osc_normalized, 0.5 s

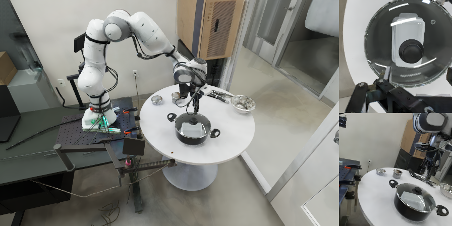R 571 -144 234, 0 -1 -100, 23 97 -1, 82. Camera 214 -983 1022, 17 72 -67, 97 -22 0

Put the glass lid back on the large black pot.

done
